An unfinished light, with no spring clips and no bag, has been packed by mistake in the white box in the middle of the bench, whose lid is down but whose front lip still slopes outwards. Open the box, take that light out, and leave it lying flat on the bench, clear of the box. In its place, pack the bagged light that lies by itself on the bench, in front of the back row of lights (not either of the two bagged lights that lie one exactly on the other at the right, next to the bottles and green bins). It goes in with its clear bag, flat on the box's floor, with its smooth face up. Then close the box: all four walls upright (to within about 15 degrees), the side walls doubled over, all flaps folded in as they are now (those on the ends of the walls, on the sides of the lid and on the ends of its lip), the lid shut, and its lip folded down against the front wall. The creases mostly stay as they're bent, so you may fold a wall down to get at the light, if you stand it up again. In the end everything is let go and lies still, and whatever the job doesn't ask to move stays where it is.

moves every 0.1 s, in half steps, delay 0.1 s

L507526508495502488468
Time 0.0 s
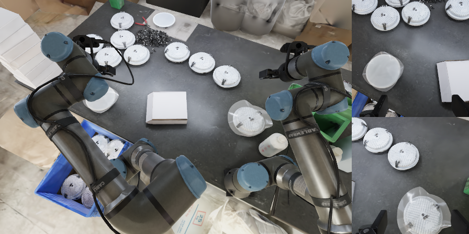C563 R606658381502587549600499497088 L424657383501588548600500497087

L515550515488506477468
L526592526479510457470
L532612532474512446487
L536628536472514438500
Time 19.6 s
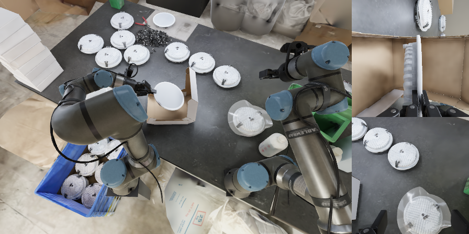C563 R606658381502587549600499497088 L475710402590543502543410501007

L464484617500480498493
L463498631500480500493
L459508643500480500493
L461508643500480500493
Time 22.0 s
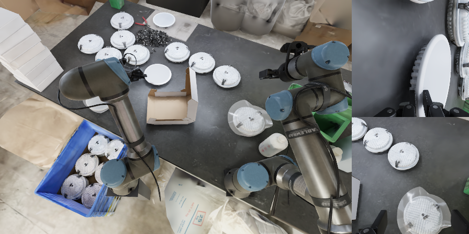C563 R606658381502587549600499497088 L453753460577559526556419519014

hold
hold
L500500500500500500519
L500500500500500500519
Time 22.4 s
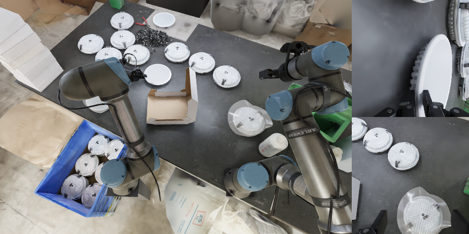C563 R606658381502587549600499497088 L453753460577559526556419519014

L500500500500500500519
L502500500500500500509
hold
hold
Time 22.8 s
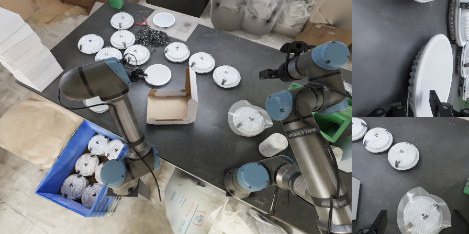C563 R606658381502587549600499497088 L453753460577559525556419519033

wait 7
L490492497
L482486493
L465472490
L459462489
L463430490
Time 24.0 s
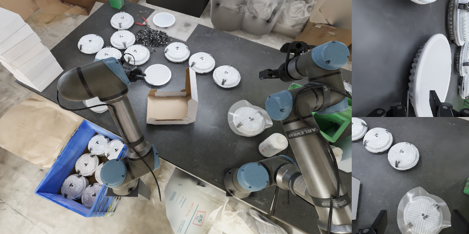C563 R606658381502587549600499497088 L448749458577559525556419519033

L474404494
L475388492
L471392490
L440424470
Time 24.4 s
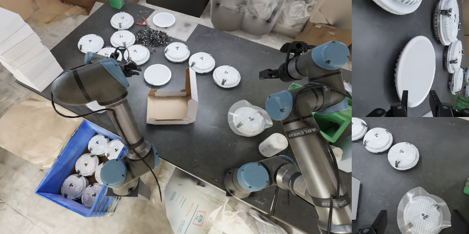C563 R606658381502587549600499497088 L445734457577559525556419519033

L411452456500500504500
L380484438
L373494432498500506500
L365500429
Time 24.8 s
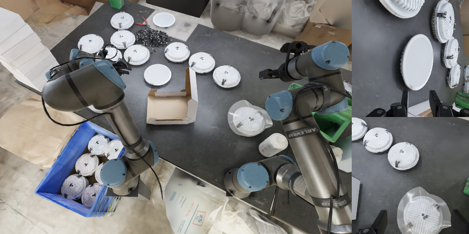C563 R606658381502587549600499497088 L426727447576560525557420519033

L365500429498500506500
L363500429
L365500429498500506500
L365500429
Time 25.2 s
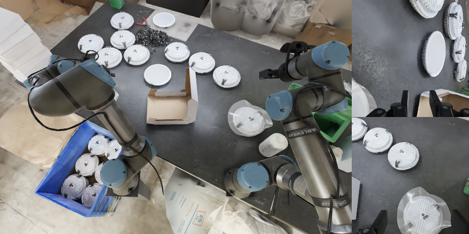C563 R606658381502587549600499497088 L404727436574562524559422520033

L365502429498500506500
L365502429
L365504427498500504500
L365506427498500504500
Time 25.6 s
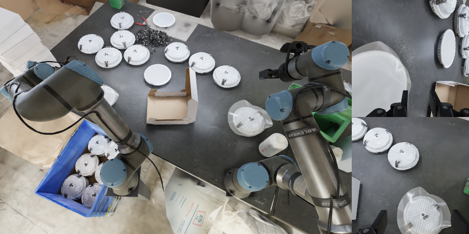C563 R606658381502587549600499497088 L377728421572565524561424521033

L365504427
L384514438500500504500
L400524446
L444536470
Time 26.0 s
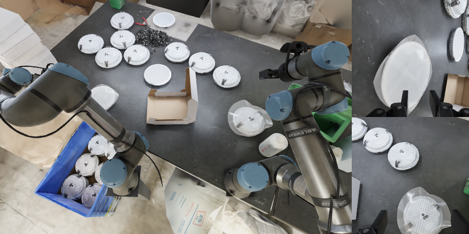C563 R606658381502587549600499497088 L358729411571566524563425521033

L473536486
L498524498
L500512498
hold
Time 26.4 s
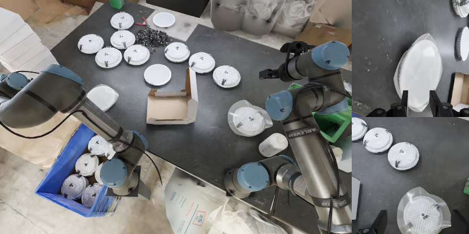C563 R606658381502587549600499497088 L352734408571567524563425521033

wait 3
L504514500
L510526501500500496500
L518546503501500492500
L524556504503500488500
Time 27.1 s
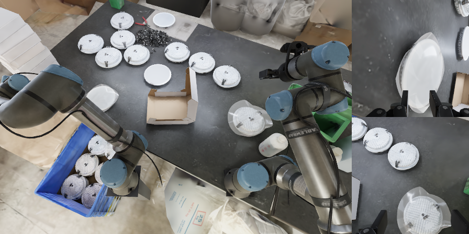C563 R606658381502587549600499497088 L353738408571566524562425521033

L526564504505500488500
L526562504505500488500
L524548504503500492500
L524536506
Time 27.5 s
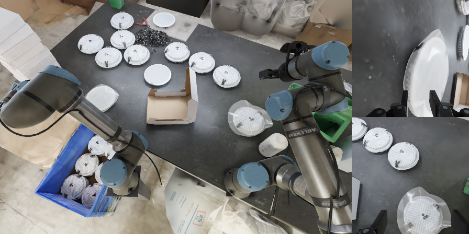C563 R606658381502587549600499497088 L358750409577559526556419519033

L525524508
L527522510
L521514509
L516510507
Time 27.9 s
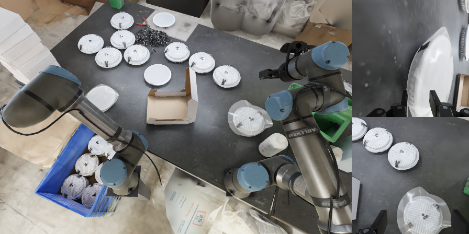C563 R606658381502587549600499497088 L362753410577559526556419519033

L508504503
L504502502
hold
hold
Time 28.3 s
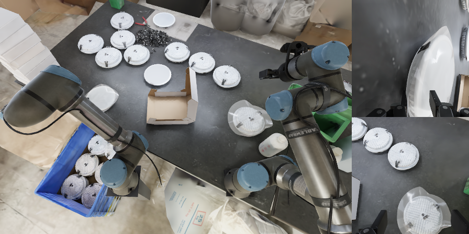C563 R606658381502587549600499497088 L364754410577559526556419519033

L500500502500500500467
L500500500500500500467
L500500500500500500468
L500500500500500500482
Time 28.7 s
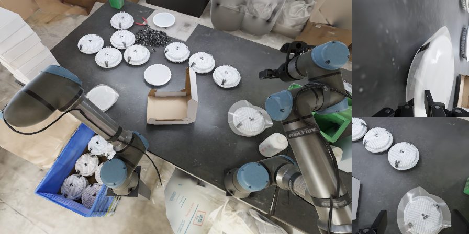C563 R606658381502587549600499497088 L364754410577559526556419519017

L500500500500500500482
L500500500500500500482
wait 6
L502490500
L502478500500500498490
L506460502502500494490
L506448504503500490490
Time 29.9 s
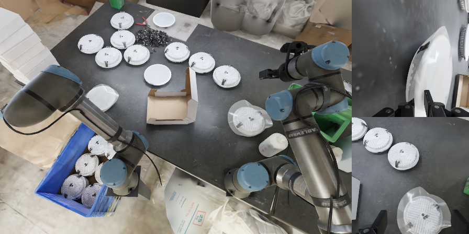C563 R606658381502587549600499497088 L364752410577558526555418519016

L514432507509500479484
L519424509512500469486
L506408504510500475488
L492402497505498488490
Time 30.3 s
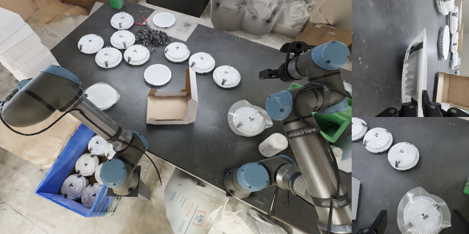C563 R606658381502587549600499497088 L367740411585545528543411514008

L479390491500498500492
L477386491500500500492
L505404490500502500493
L535424488500504500492
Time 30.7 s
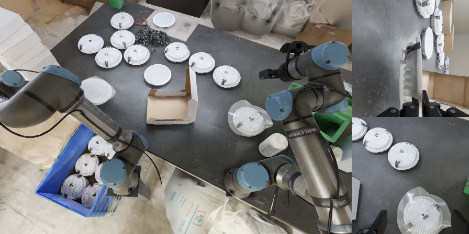C563 R606658381502587549600499497088 L364719410586542529540409514007

L589456486500508502493
L619474486500512502493
L645490484500514500493
L645492484500514500493
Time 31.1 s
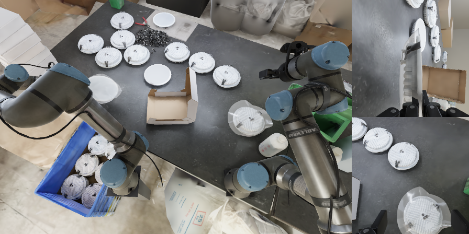C563 R606658381502587549600499497088 L383714407587543523541410511007

L647494484500512500493
L647494484502512500493
L647492484500512500493
L647492484500512500493
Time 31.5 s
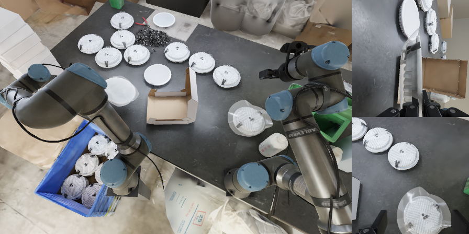C563 R606658381502587549600499497088 L410713405589542516541409508007

L647494484500512502493
L647494482502512500493
L647494484500514500493
L647494484500514500493
